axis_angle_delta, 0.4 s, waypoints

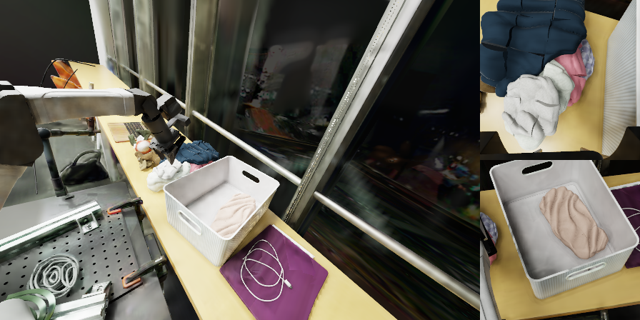R 456 188 184, 45 26 -85, 48 -88 -1, 45. Camera 300 -398 566, 59 65 -49, 80 -56 21

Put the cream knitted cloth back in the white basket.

position: -2.7 4.3 0.5; rotation: 0.33 -0.89 -0.32 2.5; gripper: 4.6
